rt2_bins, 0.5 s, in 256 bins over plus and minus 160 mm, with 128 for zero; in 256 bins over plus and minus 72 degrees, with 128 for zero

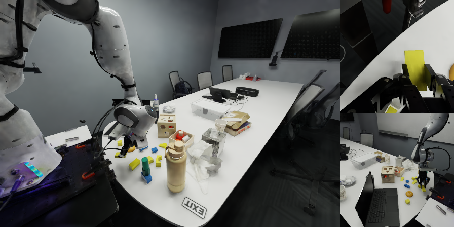R 298 9 76, -40 43 -81, 68 73 5, 29. Camera 189 -573 584, 57 69 -44, 77 -64 -1

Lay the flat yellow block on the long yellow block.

0 153 97 123 128 128 195 255
